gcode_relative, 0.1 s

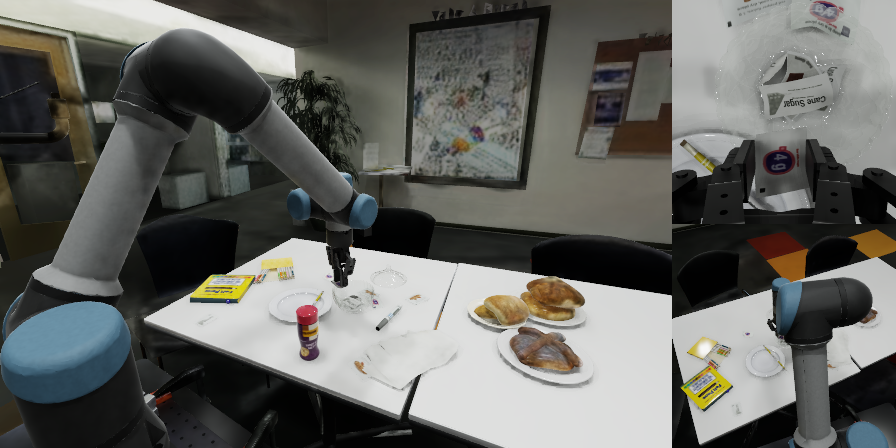R 628 35 94, 0 0 -100, -46 -89 0, 31. Camera -94 -457 527, 78 55 -29, 56 -83 -3

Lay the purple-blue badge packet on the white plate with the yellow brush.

G91 G1 X-14.6 Y17.4 Z-0.5 A0.0 B0.0 C3.9 S0.5
